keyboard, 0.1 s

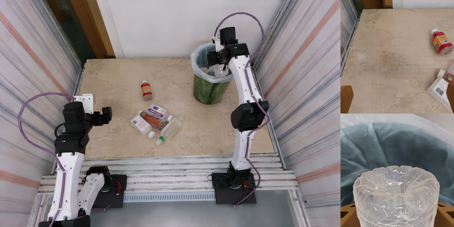R 238 695 704, 0 76 65, 97 -15 18, 61. L -321 705 413, -5 56 83, 100 0 5, 92. Camera 969, 0 87 49, 100 0 0

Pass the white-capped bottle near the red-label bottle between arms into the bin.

R> z17
